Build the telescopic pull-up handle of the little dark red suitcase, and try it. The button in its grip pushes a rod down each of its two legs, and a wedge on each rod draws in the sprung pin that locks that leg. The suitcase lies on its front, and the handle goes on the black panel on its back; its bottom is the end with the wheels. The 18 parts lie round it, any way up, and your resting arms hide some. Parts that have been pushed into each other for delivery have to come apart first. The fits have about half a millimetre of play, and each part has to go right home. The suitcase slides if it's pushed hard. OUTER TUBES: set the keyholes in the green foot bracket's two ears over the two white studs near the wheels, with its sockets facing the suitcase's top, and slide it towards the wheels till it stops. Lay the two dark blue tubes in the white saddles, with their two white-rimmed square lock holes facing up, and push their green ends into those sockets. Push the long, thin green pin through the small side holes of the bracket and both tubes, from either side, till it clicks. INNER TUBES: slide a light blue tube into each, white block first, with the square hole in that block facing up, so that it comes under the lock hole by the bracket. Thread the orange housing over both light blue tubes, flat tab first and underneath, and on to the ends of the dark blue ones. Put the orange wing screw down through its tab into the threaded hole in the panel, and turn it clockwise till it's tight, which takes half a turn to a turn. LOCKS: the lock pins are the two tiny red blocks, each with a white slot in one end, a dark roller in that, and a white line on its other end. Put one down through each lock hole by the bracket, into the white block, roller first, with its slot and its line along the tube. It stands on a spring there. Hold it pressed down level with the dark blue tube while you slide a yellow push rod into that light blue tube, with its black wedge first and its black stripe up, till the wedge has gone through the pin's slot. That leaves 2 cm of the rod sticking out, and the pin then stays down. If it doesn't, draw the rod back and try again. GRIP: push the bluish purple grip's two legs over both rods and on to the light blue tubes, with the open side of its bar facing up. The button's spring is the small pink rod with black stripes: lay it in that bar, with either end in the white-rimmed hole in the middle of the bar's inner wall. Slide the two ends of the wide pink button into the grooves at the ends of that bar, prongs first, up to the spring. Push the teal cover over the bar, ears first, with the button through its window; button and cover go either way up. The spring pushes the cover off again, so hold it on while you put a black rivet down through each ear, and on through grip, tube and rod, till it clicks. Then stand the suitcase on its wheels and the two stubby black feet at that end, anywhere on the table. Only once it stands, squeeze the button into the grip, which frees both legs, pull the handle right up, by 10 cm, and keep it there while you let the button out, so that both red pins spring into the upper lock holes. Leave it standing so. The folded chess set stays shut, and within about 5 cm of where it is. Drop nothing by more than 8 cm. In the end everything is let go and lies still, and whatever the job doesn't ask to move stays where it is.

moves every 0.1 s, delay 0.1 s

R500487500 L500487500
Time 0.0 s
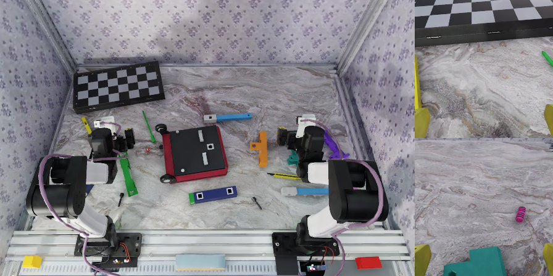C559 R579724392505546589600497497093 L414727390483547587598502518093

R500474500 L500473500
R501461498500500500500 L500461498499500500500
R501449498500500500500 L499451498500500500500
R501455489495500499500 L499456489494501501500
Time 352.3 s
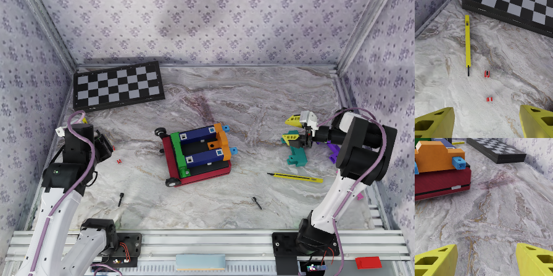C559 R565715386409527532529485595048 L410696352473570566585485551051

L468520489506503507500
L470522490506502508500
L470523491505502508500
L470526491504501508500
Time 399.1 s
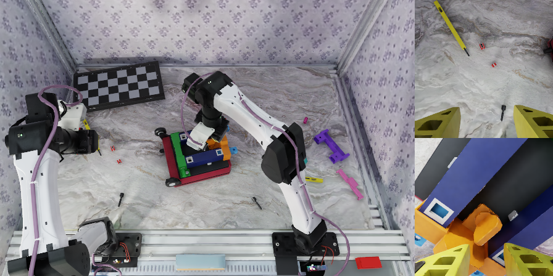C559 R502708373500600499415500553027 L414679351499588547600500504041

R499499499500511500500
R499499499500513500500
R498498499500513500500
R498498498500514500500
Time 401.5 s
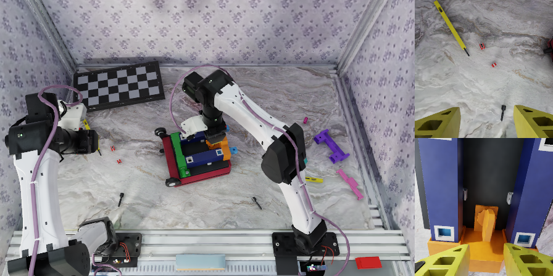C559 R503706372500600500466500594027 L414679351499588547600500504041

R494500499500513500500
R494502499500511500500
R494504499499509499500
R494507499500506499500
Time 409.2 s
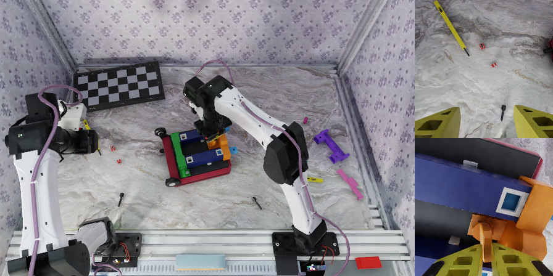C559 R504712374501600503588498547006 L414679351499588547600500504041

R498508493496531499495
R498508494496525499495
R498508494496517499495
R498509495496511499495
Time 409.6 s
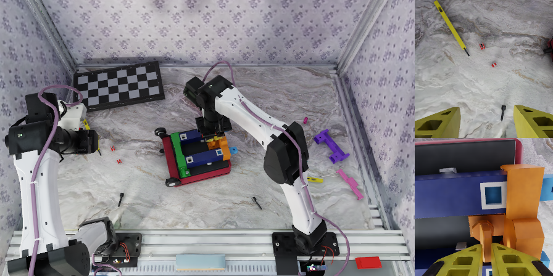C559 R504712373501600502598498521006 L414679351499588547600500504041

R498508495496507500495
R497508495496505500495
R497508494496504500495
R497508494496503500495
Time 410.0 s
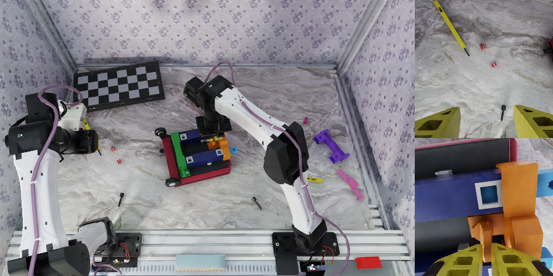C559 R504712373501600502599498516006 L414679351499588547600500504041

R497508495496502499495
R498508495497501500495
R498508496497501500495
R498508496497500500495
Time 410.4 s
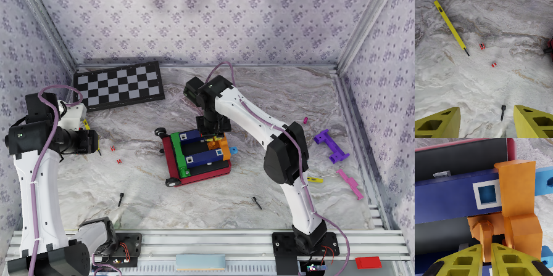C559 R504712373501600502599498513006 L414679351499588547600500504041

R498508496497500500495
R498507496497499499495
R498507496497499499495
R499507496497499499495
R499507496497499499495
R499507496
R499507496
R499507496
R499506497
R499506497
R499506497
R499506497
R499506497
R498505495498499500495
R496505494498500501495
R496505494498504501495
R497505494498508501495
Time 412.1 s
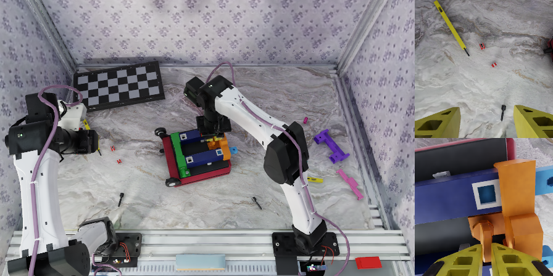C559 R504712373501600502599499512006 L414679351499588547600500504041

R496505494498516501495
R496505494498523501495
R496505495498533501495
R496505495498541501495
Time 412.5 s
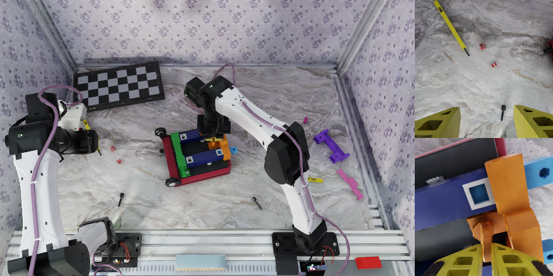C559 R505712373501600502600499492006 L414679351499588547600500504041

R495505496498548501495
R495505496499553501495
R495505497499554501495
R494505498499554501495
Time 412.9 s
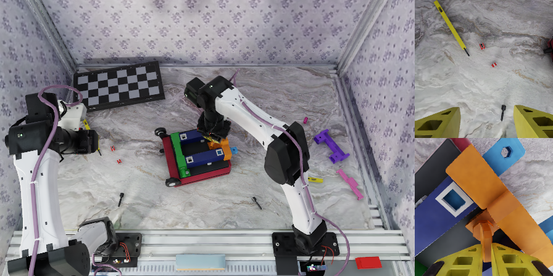C559 R505712372502600500585499448006 L414679351499588547600500504041

R494506499500551501495
R495506499500549500495
R495505500500543500495
R496505500500538500495
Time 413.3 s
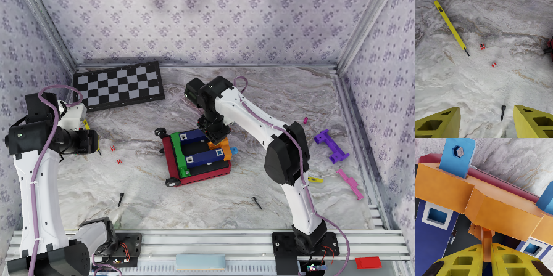C559 R504712372501600500560499420006 L414679351499588547600500504041

R496505500500531500495
R497505500500525499495
R497505500500516499495
R497505500501510499495
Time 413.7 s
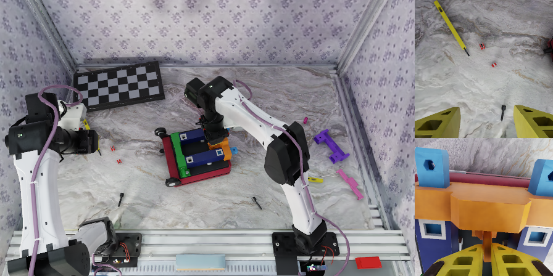C559 R504712372501600500535499406006 L414679351499588547600500504041

R497505500501505499495
R497505500501503499495
R497505500
R497505500
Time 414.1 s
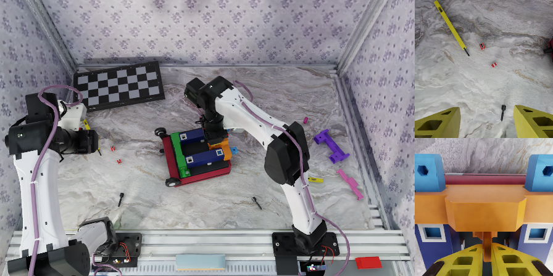C559 R504712372501600499528499404006 L414679351499588547600500504041

R497505500
R497505500
R497505500
R497505500
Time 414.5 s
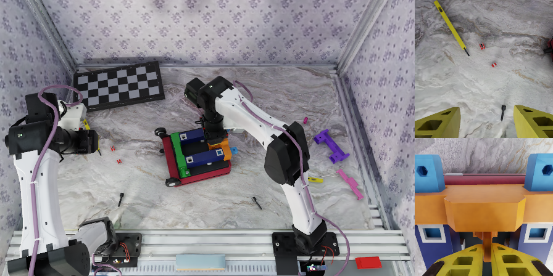C559 R504712372501600499528499404006 L414679351499588547600500504041

R497505500
R497505500
R497505500
R499502500
R501500501500500500495
R501500501500500500514
R501500500500500500510
R501500501500500500507
R503495506504500498500
R506492506505500498500
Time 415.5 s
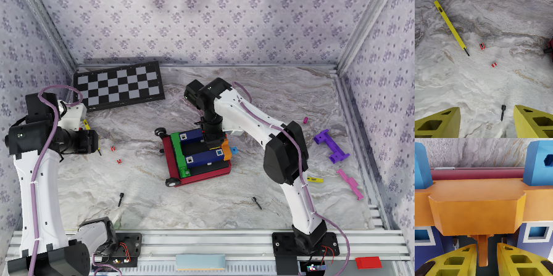C559 R502714370498600495527496404016 L414679351499588547600500504041

R506492506505500497500
R504485506505500498500
R502478505505499498500
R502475505505500498500
R503477504504500498500
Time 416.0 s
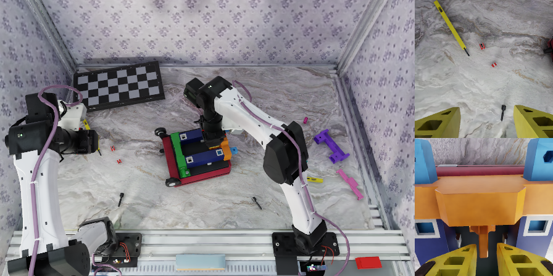C559 R502712371497600496528497404016 L414679351499588547600500504041

R506487502503500496500
R507493503502500496500
R506496503503491496504
R505495505504482497500
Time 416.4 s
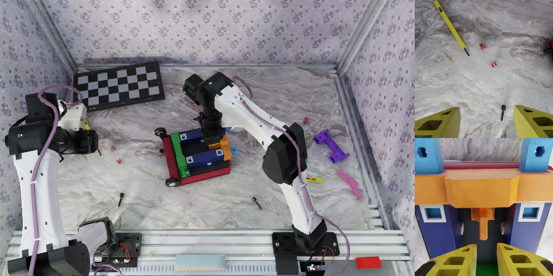C559 R502709370497600496528497404017 L414679351499588547600500504041

R504494505504468498500
R504494505505457498500
R504494506505445499500
R504494506505435499500
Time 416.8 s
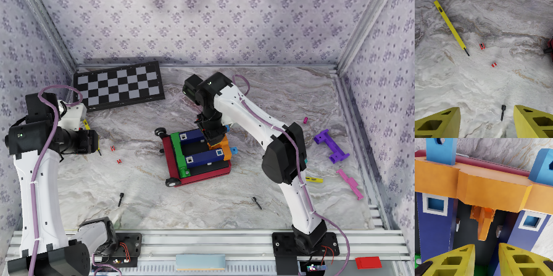C559 R502709370497600496558498419019 L414679351499588547600500504041

R504494506506428499500
R504494506506425500500
R504493506506423500500
R504493506506422500500
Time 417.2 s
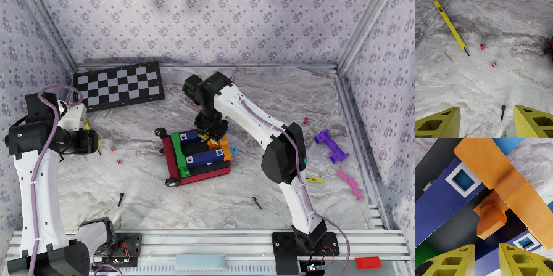C559 R502709370497600496593501464019 L414679351499588547600500504041

R504494506506421500500
R503494506506421500500
R503493507506421500500
R503494507506420500500
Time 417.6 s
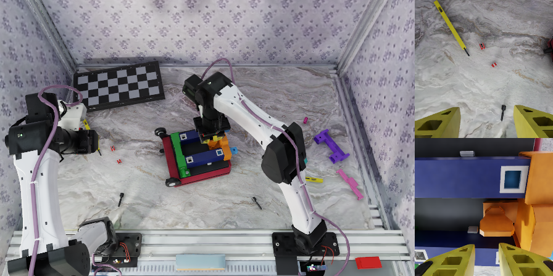C559 R502709370497600495593504535019 L414679351499588547600500504041

R502493507506422501500
R501493507506424501500
R501493507506431501500
R501493507506436501500
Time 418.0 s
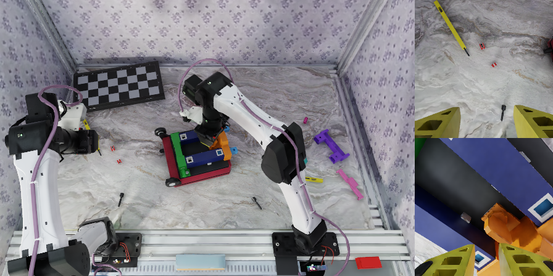C559 R502709370498600494540506591019 L414679351499588547600500504041

R501493508506445501500
R501493507506451501500
R501493507506460500500
R501493507505467500500
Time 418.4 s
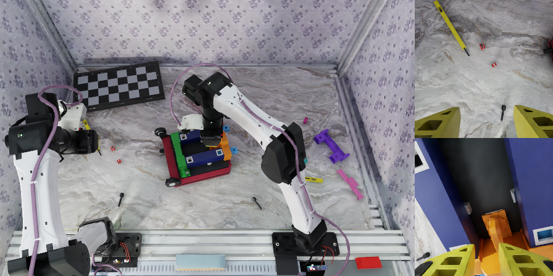C559 R502709370499600494494505600019 L414679351499588547600500504041

R501496507505476500500
R501498507505483500500
R500502507505490500500
R500505507505493500500
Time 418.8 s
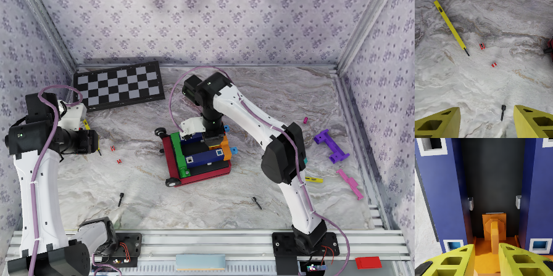C559 R503709370499600494477505597019 L414679351499588547600500504041

R499502508505495501500
R498497509506496502500
R499494508506497501500
R500494508506497501500
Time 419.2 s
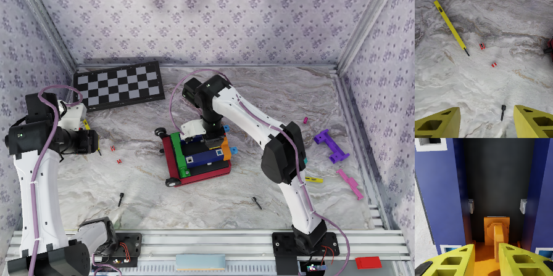C559 R503712370500600494475506597019 L414679351499588547600500504041

R500494508506497501500
R500494508506497501500
R500494507505498501500
R500494506505499501500
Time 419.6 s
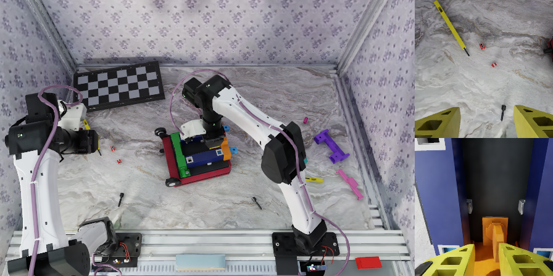C559 R503712370500600495473505596019 L414679351499588547600500504041

R500494504504500501500
R500494503
R500494501
R499494500
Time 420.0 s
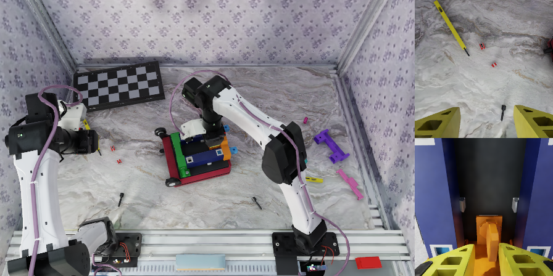C559 R503712372500600498472502596019 L414679351499588547600500504041

R500494498
R500494498
R500496498
R500498498
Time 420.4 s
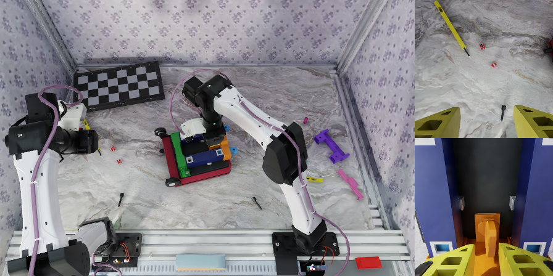C559 R503711372499600499472500596019 L414679351499588547600500504041

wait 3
R501503501
R502506502
R502508503
R502510504
R500508505
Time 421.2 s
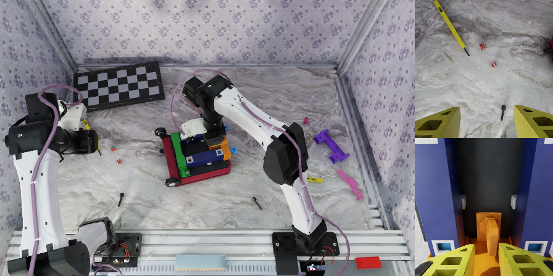C559 R503711371500600499472501596019 L414679351499588547600500504041

R500506505
R500506505
R500506505
R500505504
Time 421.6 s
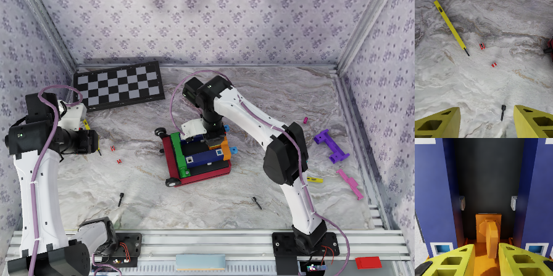C559 R503711372499600499472500596019 L414679351499588547600500504041

R500505504
R500505503
R500505502
R501505502
R501504502
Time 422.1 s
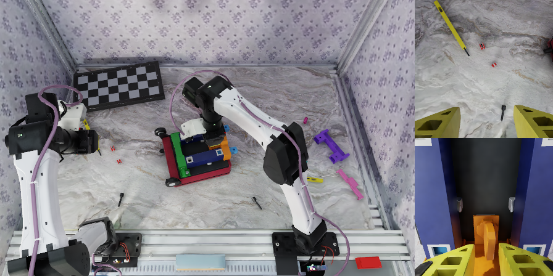C559 R502712372499600500472500596019 L414679351499588547600500504041

R501504501
R501504500
R500504500
R500503499
R500503500
R500503500
R500503500
R500503500
R500502500
